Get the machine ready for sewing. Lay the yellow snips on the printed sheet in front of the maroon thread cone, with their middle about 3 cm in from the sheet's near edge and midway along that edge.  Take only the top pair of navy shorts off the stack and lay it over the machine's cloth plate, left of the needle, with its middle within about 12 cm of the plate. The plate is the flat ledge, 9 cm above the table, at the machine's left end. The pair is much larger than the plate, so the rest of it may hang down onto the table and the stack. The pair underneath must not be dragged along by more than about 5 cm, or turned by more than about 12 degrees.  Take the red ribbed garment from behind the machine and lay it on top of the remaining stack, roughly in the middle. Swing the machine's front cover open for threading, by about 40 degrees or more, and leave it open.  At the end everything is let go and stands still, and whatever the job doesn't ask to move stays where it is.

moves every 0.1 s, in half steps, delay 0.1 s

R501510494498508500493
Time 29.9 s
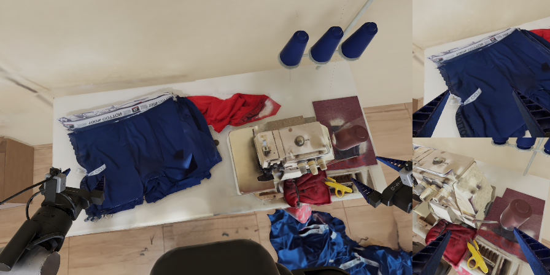C575 R622696278449558564579500562104e626617185 L416697272511559580599502485104e412670154

R499520486496514500493
R498524480494516499500
R498520484494514499500
R497520486496514498492
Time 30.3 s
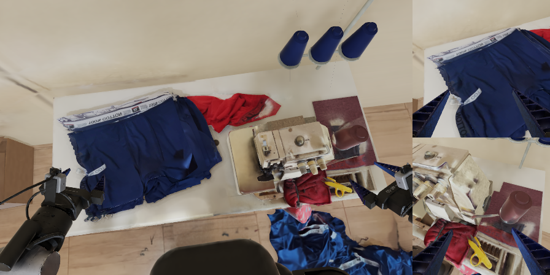C575 R622700275456560567584502554098e625616182 L416697272511559580599502485104e412670154

R498522484496516498492
R496524482494516499500
R496522482494514499500
R498522482494514499493
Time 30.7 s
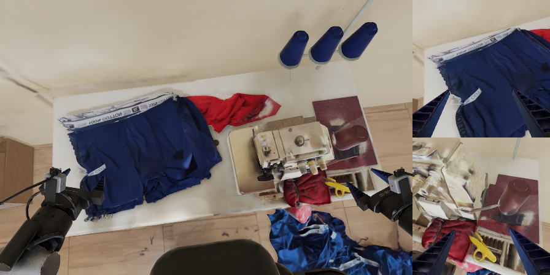C575 R622705272465563570590502544090e623615178 L416697272511559580599502485104e412670154

R498524482494516499493
R498526482494518499500
R496522482494516499500
R496522482494514499493
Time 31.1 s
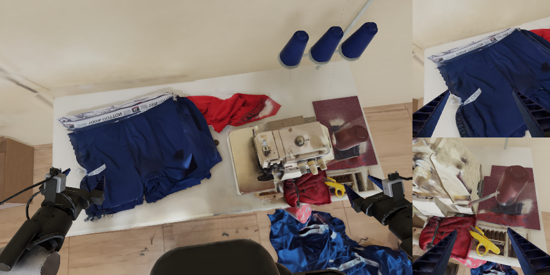C575 R622709269474566571595502532084e622614176 L416697272511559580599502485104e412670154

R498524482494516499493
R498524480494516499500
R496522482496514500500
R498522484496516500492
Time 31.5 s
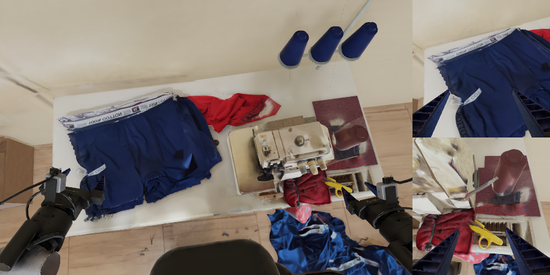C575 R622714266483569571598502522077e622613175 L416697272511559580599502485104e412670154

R498524484494518499492
R496524483494516499500
R494522483494514499500
R495518485496514502493
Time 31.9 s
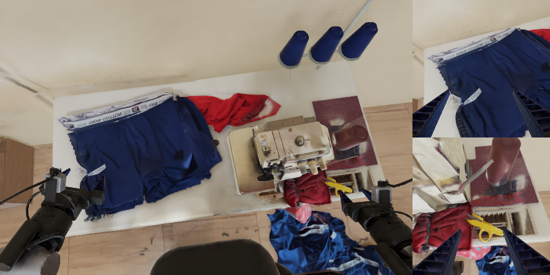C575 R622719263492571570600502509070e621613174 L416697272511559580599502485104e412670154

R495518487496512502493
R499516488496510500500
R497514490496508500500
R497514492498510500500
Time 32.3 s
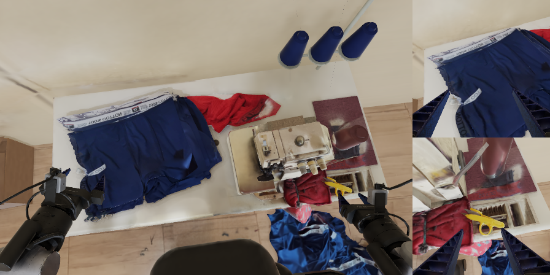C575 R622722260498573568600502501064e622614174 L416697272511559580599502485104e412670154

R497512494498508500500
R497508494498506500500
R499508494498506500492
R497508494498506500492
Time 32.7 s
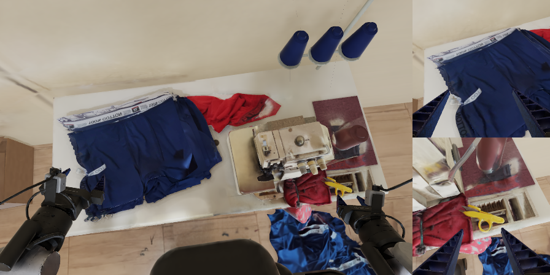C575 R622724258503574567600501495062e622615174 L416697272511559580599502485104e412670154

R496508496498506500500
R496508496
R498506496500504500500
R500506496498504500500
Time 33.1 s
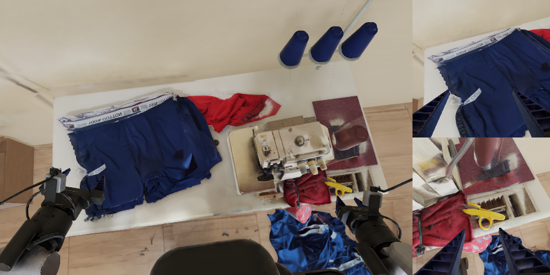C575 R621726257505575566600501491056e622616175 L416697272511559580599502485104e412670154

R498506496498504500500
R498506498
R498506496500504502500
R500506496500506500500
